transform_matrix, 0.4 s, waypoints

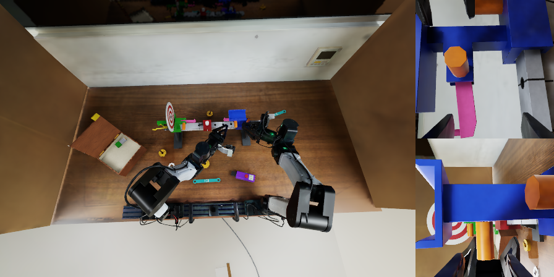R 352 -151 212, 50 85 -17, -6 -16 -99, 28. L 353 -63 188, 77 -64 -7, -6 3 -100, 44. Camera 40 22 909, 35 0 -94, -3 -100 -1
right matrix: 0.862 -0.056 0.504 0.352 -0.506 -0.160 0.848 -0.151 0.033 -0.986 -0.166 0.212; gripper: 0.028
left matrix: -0.636 -0.058 0.769 0.353 -0.771 0.033 -0.635 -0.063 0.011 -0.998 -0.065 0.188; gripper: 0.044

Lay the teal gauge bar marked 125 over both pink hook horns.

right matrix: 0.866 -0.025 0.499 0.342 -0.496 -0.163 0.853 -0.159 0.060 -0.986 -0.154 0.214; gripper: 0.029
left matrix: -0.544 -0.509 0.667 0.277 -0.771 -0.010 -0.637 -0.009 0.331 -0.861 -0.387 0.160; gripper: 0.045
